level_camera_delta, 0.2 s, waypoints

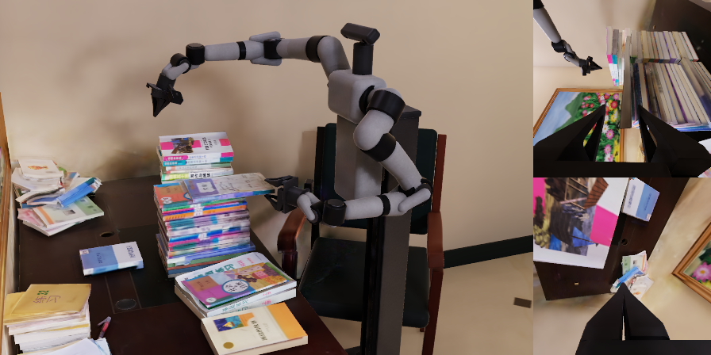R -377 535 2096, -36 93 -8, -75 -34 -56, 0. L 5 703 1828, -77 -2 64, -1 100 1, 49. Camera 967, 0 34 94, 100 0 0

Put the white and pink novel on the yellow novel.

R500500500500500500500 L492506502498500498501
